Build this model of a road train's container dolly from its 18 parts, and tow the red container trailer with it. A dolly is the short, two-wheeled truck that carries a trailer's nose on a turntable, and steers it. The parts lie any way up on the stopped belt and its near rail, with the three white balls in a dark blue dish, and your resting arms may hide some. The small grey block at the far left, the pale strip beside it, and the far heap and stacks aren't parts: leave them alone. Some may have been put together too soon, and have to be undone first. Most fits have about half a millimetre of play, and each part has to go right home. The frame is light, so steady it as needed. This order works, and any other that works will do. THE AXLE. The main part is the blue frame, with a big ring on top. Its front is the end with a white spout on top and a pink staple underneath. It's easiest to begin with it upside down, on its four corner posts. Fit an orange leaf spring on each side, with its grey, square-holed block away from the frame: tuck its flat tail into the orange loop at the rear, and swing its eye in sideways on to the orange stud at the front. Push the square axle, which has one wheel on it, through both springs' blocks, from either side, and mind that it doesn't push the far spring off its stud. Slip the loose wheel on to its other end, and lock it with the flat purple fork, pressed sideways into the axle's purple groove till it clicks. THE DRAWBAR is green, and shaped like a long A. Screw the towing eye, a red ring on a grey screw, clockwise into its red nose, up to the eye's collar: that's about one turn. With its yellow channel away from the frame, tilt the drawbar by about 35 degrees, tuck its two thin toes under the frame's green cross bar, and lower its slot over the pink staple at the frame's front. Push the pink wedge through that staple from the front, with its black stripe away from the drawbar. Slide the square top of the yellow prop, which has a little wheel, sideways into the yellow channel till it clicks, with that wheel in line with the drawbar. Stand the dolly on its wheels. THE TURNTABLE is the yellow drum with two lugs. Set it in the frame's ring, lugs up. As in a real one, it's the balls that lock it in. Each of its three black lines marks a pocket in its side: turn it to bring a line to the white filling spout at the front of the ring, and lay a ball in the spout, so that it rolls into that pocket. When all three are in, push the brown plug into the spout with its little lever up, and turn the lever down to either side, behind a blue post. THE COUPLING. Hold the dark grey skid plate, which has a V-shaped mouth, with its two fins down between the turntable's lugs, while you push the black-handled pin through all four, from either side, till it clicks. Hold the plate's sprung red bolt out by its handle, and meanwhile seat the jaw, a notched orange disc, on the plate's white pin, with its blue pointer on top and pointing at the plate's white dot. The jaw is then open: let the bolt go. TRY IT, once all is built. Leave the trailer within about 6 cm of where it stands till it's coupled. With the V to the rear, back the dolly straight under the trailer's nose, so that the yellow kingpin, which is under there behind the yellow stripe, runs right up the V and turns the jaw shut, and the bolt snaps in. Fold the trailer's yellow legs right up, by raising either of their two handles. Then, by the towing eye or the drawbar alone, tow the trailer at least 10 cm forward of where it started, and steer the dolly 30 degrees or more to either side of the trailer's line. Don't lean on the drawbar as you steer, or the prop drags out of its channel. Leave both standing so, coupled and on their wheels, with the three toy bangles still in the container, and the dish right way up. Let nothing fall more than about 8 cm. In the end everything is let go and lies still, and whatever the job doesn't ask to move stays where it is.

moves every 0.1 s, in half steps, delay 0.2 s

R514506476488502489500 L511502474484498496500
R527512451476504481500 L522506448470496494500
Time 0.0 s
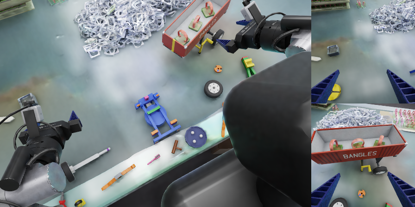C569 R564676386446558561573496568104e642647298 L423680310483559579597497523104e464664206

R530506446473504478500 L524498443467498494500
R531508444473504478500 L524500443465498494500
R531508444473504478500 L524500443465498494500
R532510442471504477500 L526500444465498494500e442450491
R528508449475504478500 L524502447470498494500e440444485
